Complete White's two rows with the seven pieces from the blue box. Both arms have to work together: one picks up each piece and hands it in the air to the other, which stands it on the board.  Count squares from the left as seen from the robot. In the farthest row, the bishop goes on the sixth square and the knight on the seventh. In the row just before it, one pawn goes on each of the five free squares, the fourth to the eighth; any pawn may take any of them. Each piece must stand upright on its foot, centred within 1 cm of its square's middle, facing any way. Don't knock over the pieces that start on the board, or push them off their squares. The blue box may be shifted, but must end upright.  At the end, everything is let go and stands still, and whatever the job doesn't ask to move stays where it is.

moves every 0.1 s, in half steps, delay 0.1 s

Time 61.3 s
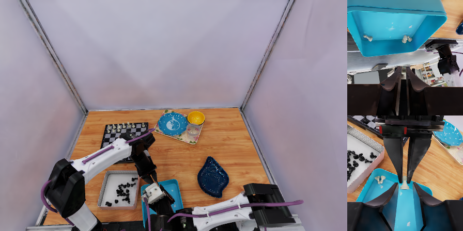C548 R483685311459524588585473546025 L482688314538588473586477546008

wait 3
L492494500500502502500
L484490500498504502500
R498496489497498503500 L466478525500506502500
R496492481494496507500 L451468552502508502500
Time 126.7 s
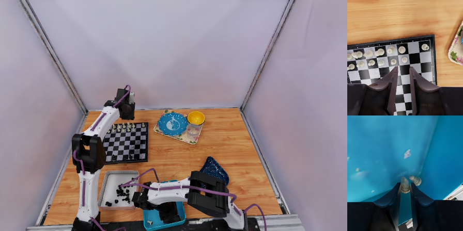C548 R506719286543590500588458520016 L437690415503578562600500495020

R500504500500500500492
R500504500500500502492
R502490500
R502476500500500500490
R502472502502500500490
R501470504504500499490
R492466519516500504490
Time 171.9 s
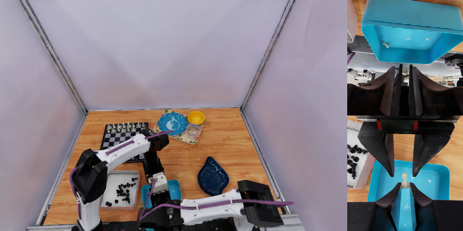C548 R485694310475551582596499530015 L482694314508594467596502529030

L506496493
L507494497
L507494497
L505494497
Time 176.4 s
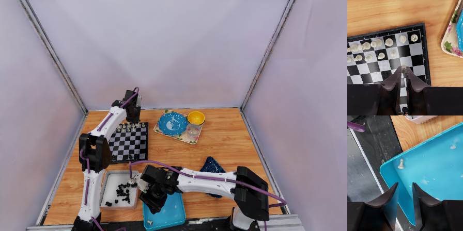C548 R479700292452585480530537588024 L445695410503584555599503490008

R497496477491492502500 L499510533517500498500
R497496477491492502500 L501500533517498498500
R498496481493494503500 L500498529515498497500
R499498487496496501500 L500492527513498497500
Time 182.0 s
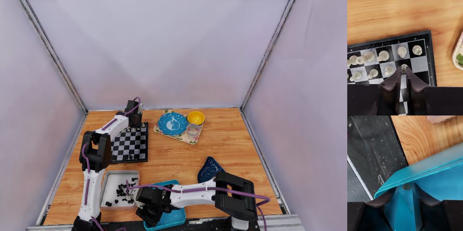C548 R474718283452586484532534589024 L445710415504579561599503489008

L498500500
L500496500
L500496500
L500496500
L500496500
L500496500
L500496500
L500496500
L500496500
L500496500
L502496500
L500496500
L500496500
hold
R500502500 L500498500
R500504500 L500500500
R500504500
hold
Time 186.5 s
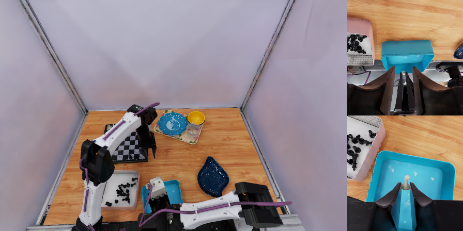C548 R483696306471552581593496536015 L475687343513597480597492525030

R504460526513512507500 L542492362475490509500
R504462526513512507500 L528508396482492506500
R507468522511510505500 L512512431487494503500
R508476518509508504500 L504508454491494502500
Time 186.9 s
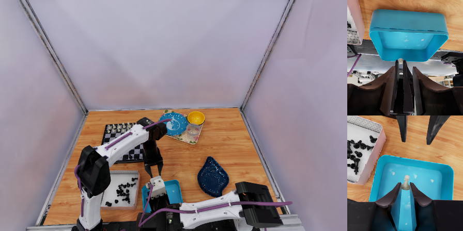C548 R483694308472549583594497534015 L481689323509595470596499527030

R508482512506506501500 L503496470494496501500
R503488505 L501486476494498501500
R502492502 L501482478494500501500
L500482475491500502500
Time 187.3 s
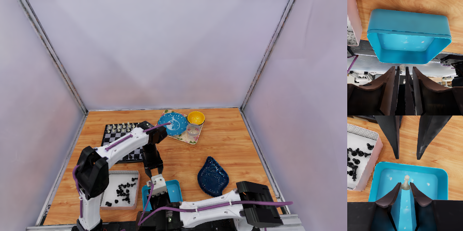C548 R484692310475546585595496530015 L481691322510595470596500529030

L500482475491500502500
L500482475491500502500
R500506498 L498482475493500503500
R500506498 L497484479
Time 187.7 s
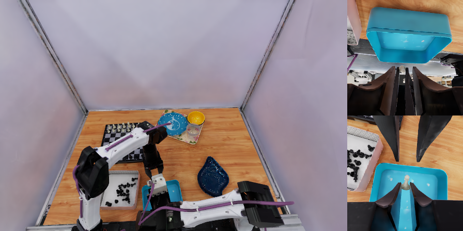C548 R484691310474545585595497530015 L481691321509595469596500529030

R500506498 L497486487
R500506498 L497492495
R500506498
R500504498
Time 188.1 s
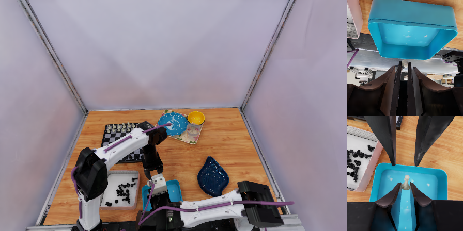C548 R484691310474545585595497530015 L481689318509594467596502529030

R500504498 L503502505
R500504498 L503502505
R500504498 L503502505
R500504498 L503502505
R500504498 L501504504
R500504498 L502504502
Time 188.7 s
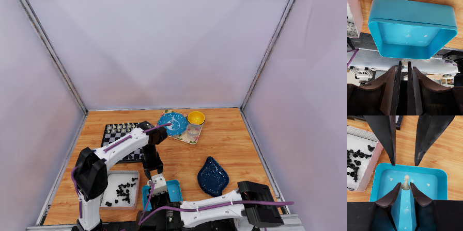C548 R484691310474545585595497530015 L481688318509594467596501529030

R500504498 L500504502
R500504498 L500504502
R500504498 L500504502
L500504502
L502504502
L500504502
L500504502
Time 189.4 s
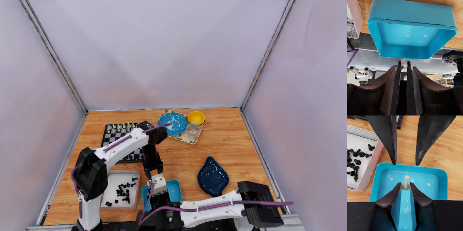C548 R484691310474546585595497530015 L481688319509594467596501529030

L508510494500500498500
L515514487
L515514487500498498500
L511516478
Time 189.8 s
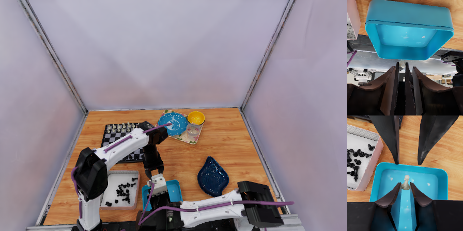C548 R484691309474546585595497530015 L482689319510594469596500530030

L505516479
L501512478
L501508478
L501504478
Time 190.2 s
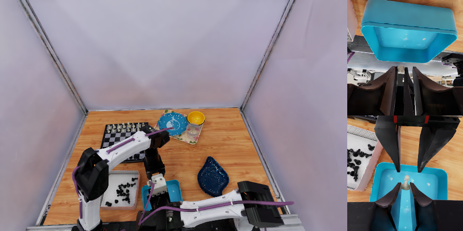C548 R484691309474546585595497530015 L483692317509594468595501530030

L501500480500500498500
L501498480
L499498479498502500500
L496498481
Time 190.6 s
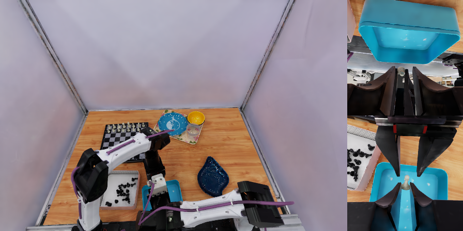C548 R484691309474546585595497530015 L483694316509594468595501530030

L495496485
L497494487
L497494487
L497494487
L497494487
L496494489
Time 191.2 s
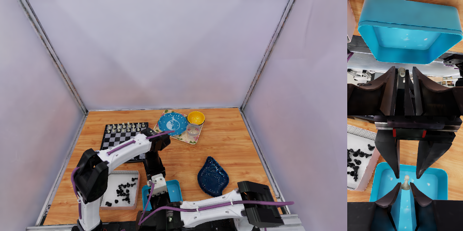C548 R484691309474546585595497530015 L483694314508594468596502529030

L498494491
L499496496
hold
hold
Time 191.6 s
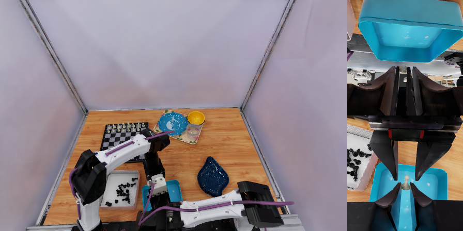C548 R484691309474546585595497530015 L483693313509594468596501529030

hold
L498502498498500500475
L498502498500500500475
L498502500500500500484
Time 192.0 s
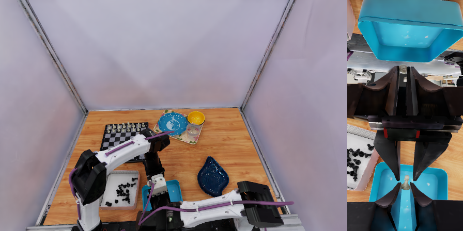C548 R484691309474546585595497530015 L483693313509594467596501529015

hold
hold
hold
R500498502502500500514
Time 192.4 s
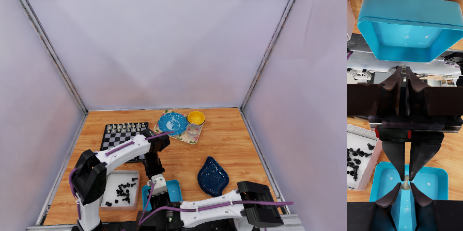C548 R484691309474546585595497530015 L483693313509594467596501529008

R500498502502500500509
R500498502502500500507
hold
R498496502
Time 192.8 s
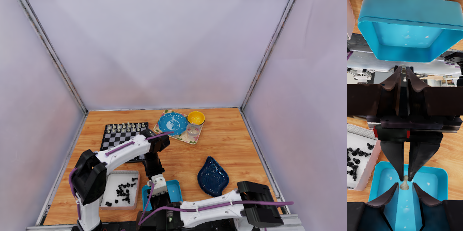C548 R484692309474546585595497530024 L483694313509594467596501529008

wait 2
L491492502497502503500
L485484505497504505500
R507496497500502500500 L478468534497506503500
R513494495501502496500 L475454566502508502500
R521482480 L462462621512510503500
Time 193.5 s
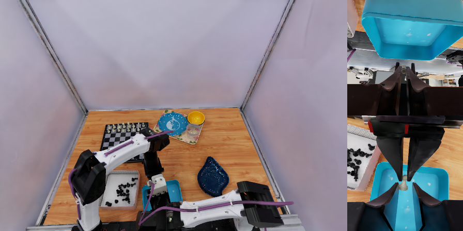C548 R484691309474546585595497530024 L482690314509594467596501528008

R523466470 L448486654519512504500
R518452457 L440508673533518508500
R506436454501502506500 L438518683543524508500
R504440466500502510500 L443514688560530508500
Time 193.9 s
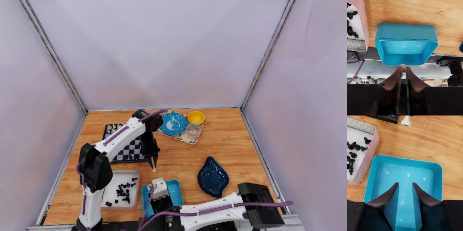C548 R486690305476547585595493531024 L477685337510597480596495526008

R503452476500504508500 L447512697570534508500
R507466489501504506500 L447510703578536508500
R503468495500504508500 L451508714585536505500
R499474496500502508500 L450508718585536505500
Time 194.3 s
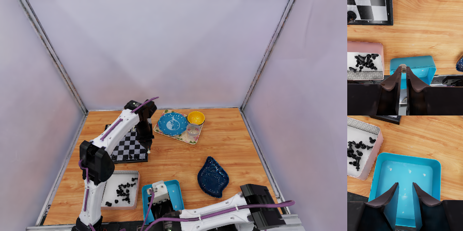C548 R487686302475546585595494531024 L470684358508600504599492514008

R498474498498502508500 L450506718585534505500
R497476497499502506500 L447508712576530507500
R497476497499502506500 L447510705570526508500
R497476497499500506500 L450514710563520504500
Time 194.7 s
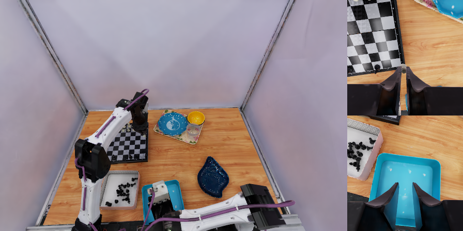C548 R487686302476546585595494530024 L462685383510593536599491496008

R498484498 L453524715555516502500
R500490498 L469544669541510501500
R500494498 L485562611529508500500
L500556553516506500500
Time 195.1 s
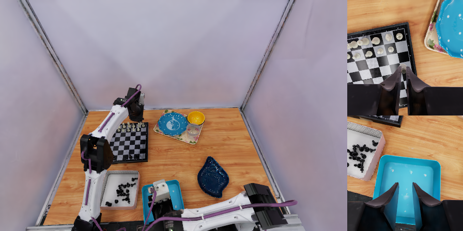C548 R487683301475546585595497530024 L453689409511583554599495489008

L506544534513506499500
L508516535515504497500
L509500539517504496500
L510494535515504495500
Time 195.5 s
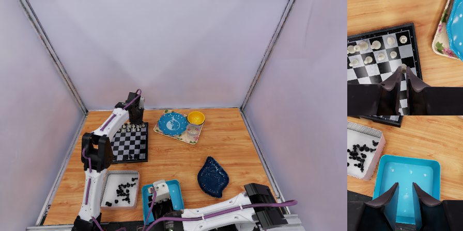C548 R487683301474546585595497530024 L451698411510584554599496488008

L509492533515504497500
L509494531513504497500
L509494531513502497500
L508496528511502496500
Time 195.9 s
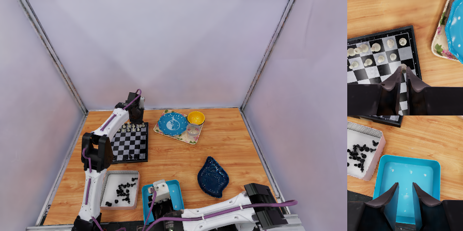C548 R487683301474546585595497530024 L451698412511582556599496487008

L507498522509502498500
L505502515
L504506509
L501508504
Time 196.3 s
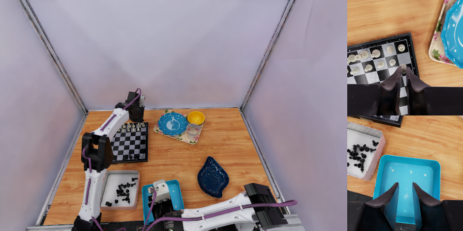C548 R487683301474546585595497530024 L452697415512580559599495486008

L500508502
hold
hold
L500492500
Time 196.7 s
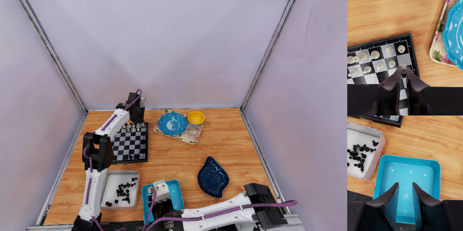C548 R487683301474546585595497530024 L452699415512580559599496486008

L500492500
L500496498
L500496498
hold
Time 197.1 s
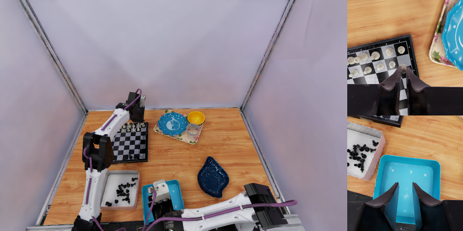C548 R487683301474546585595497530024 L452698415512580559599495485008

hold
L499502496
L497504493
L499504496
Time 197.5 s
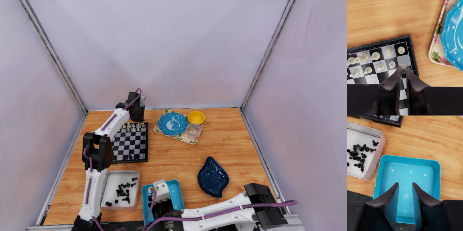C548 R487683301474546585595497530024 L452697416512579560599495485008

L498502498
hold
L503518505502498498500
L508534512506498499500
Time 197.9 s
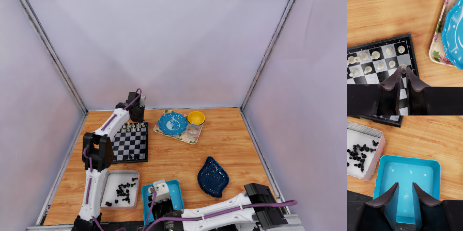C548 R487683301474546585595497530024 L452697415512580559599496485008

L508548510
L507554506504498499500
L505540505
L506530508504498499500
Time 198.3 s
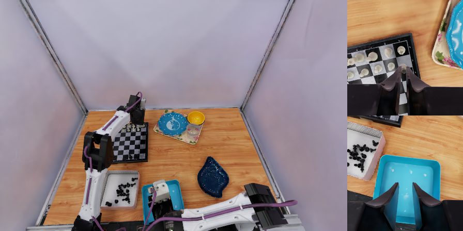C548 R487683301474546585595497530024 L452703415512580559599496485008

L506526508
L505524507
L503532503
L504534501
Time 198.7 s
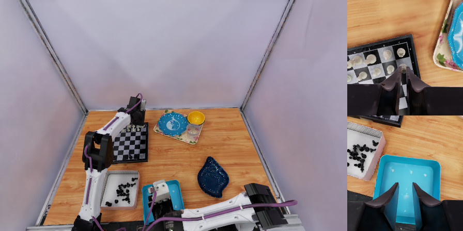C548 R487683301474546585595497530024 L453706416513579560599495485008

L504532501500500500500
L502534498
L503536497498498500500
L501534496
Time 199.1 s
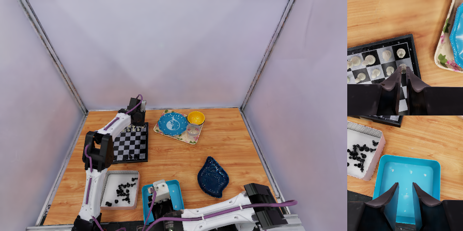C548 R487683301474546585595497530024 L453707416513579560599495485008

L503528497
L502522498
L502522498
L502520498
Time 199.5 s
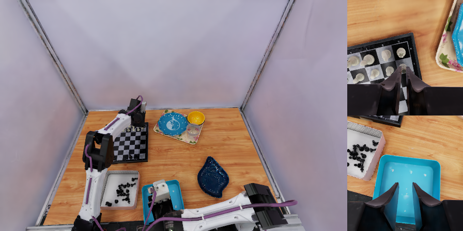C548 R487683301474546585595497530024 L452709415512579559599495485008

L502520498
L502518498
L504514501
L504506501
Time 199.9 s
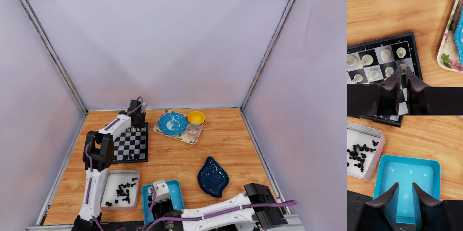C548 R487683301474546585595497530024 L452711415512580559599495486008

hold
hold
hold
hold
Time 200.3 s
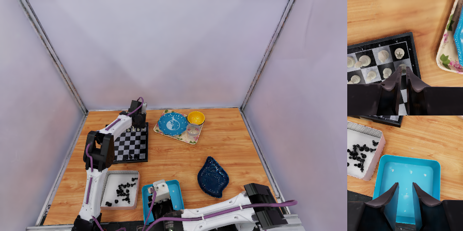C548 R487683301474546585595497530024 L453711415513580559599495486008

hold
hold
hold
L498500500
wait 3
L498502500500500500513
L498502500500500500513
L498500500500502500510
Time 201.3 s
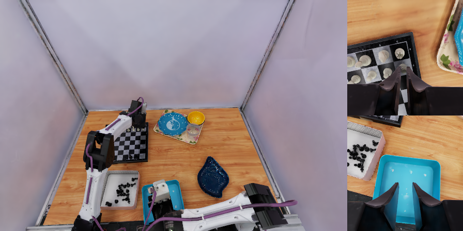C548 R487683301474546585595497530024 L453711415512580559599495486009

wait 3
L499496494496502501500
L498490489494502501500
L499464487493502503500
L497436485491500502500
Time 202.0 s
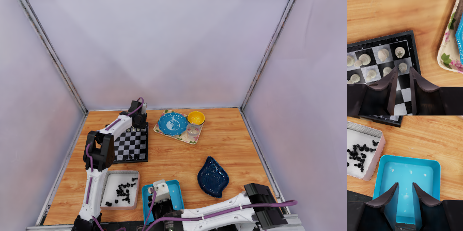C548 R487683301474546585595497530024 L453712414512581558599495486020

L501388488498500502531
L500352490504500499531
L496356472504500499522
L496360456
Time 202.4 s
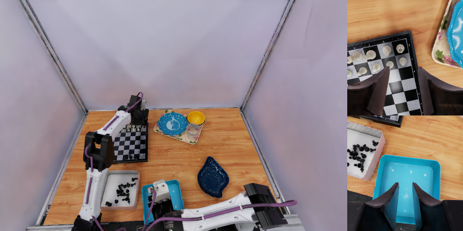C548 R487683301474546585595497530024 L453704414512581557599496486049

L496376454504500499500
L500390465509500498500
L503414480509500498500
L503438486507500497500
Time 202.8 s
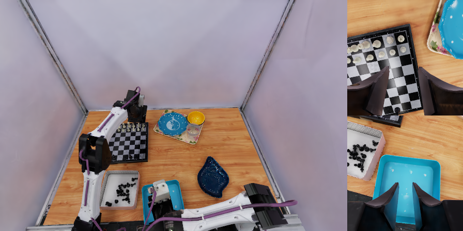C548 R487683301474546585595497530024 L452691410512581557599496486050

L501454488
L502456490
L502456492
L502456492506500499500
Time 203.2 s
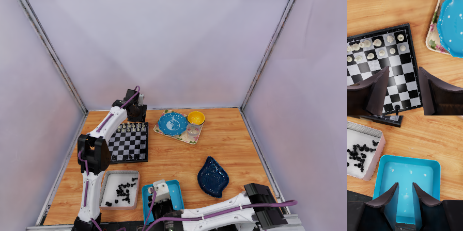C548 R487683301474546585595497530024 L452690409512582557599496486050

L503454495507500497500
L503456497509500498500
L502468500506500499500
L502484502
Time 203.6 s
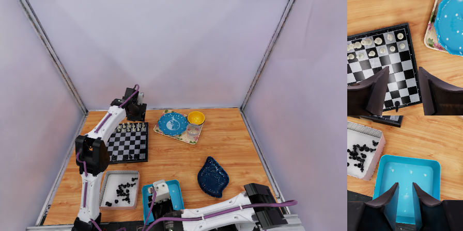C548 R487683301474546585595497530024 L452685408512580558599495486050

L501504504
L500516502
L498518500
L500518502
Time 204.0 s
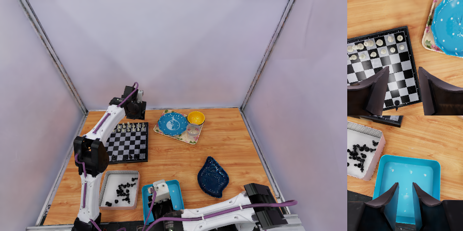C548 R487683301474546585595497530024 L452682408512579560599495486050

L500518502
L500516502
L500516502
L500516502
L500514502
L500510502
L500504500
hold
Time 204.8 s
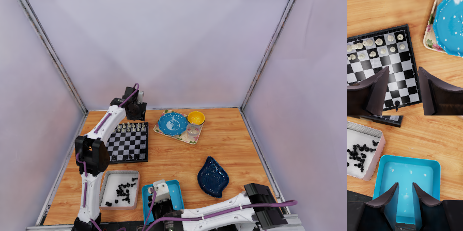C548 R487683301474546585595497530024 L452684408512580559599496486050

hold
hold
hold
hold
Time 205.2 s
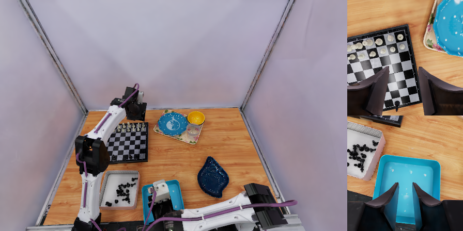C548 R487683301474546585595497530024 L452684408512580558599496486050

hold
hold
hold
hold
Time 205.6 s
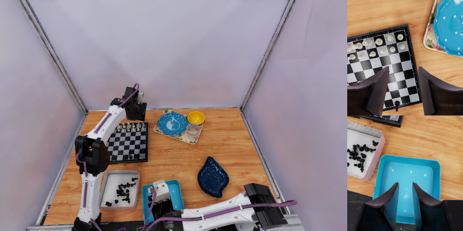C548 R487683301474546585595497530024 L452684408512580558599496486050

hold
hold
hold
hold
